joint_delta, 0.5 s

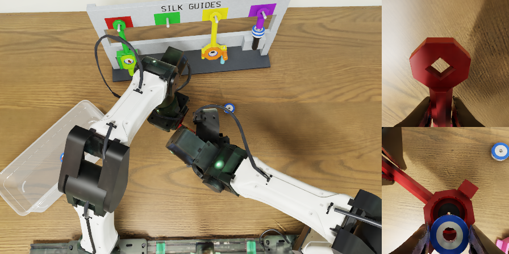R joints 55 91 61 -37 25 44, 267 -2 123, 54 3 -84, 6 -100 0, 33. L joints -24 115 90 -66 13 -81, 329 69 84, -12 -17 -98, 85 -53 -1, 14. Camera 43 39 904, 32 -1 -95, -2 -100 0

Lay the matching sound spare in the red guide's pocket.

R497503507513517503467 L500500500500500500486
